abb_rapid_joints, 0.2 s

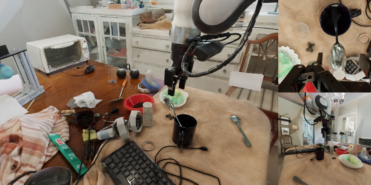R joints 10 4 -9 -126 2 132 9, 550 17 210, 2 4 -100, 18 98 4, 66. Camera 378 533 518, 46 -72 -51, -85 -53 -2
MoveAbsJ [9.9,4.4,-8.9,-125.5,2.5,131.7,9.4], vmax, fine, tool0;
g_MoveTo 66.5;

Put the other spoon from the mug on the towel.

MoveAbsJ [10.7,3.2,-8.5,-125.0,-1.0,131.0,10.3], vmax, fine, tool0;
g_MoveTo 66.0;
